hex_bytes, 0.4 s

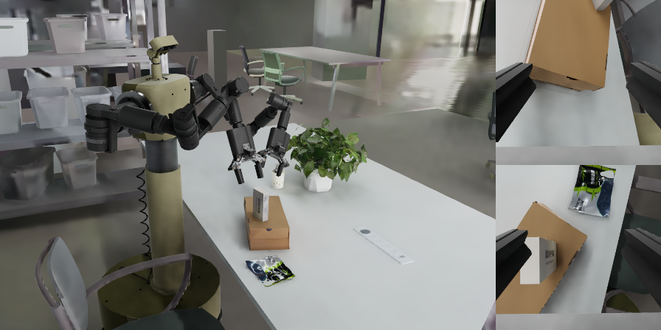R 13 621 1527, 24 91 -32, -80 0 -60, 76. L 96 700 1828, -26 70 -66, -84 -50 -20, 76. Camera 895, 0 34 94, 100 0 0

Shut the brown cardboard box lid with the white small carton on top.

8288297F98027F6804013800800800800800800014
